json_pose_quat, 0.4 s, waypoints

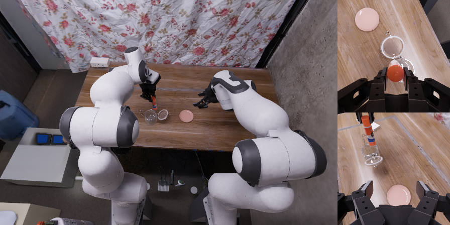R 496 -112 257, 28 65 -71, 91 -41 -1, 70. L 513 152 232, -12 -25 -96, -90 43 1, 25. Camera -146 45 1141, 53 0 -85, 4 -100 2
{"right": {"position": [0.496, -0.112, 0.257], "rotation": [0.212, -0.779, -0.498, -0.318], "gripper": 0.070}, "left": {"position": [0.513, 0.152, 0.232], "rotation": [0.120, 0.530, -0.836, 0.073], "gripper": 0.025}}

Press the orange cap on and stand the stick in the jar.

{"right": {"position": [0.496, -0.115, 0.258], "rotation": [0.205, -0.781, -0.498, -0.317]}, "left": {"position": [0.496, 0.164, 0.209], "rotation": [0.104, 0.535, -0.836, 0.065], "gripper": 0.000}}
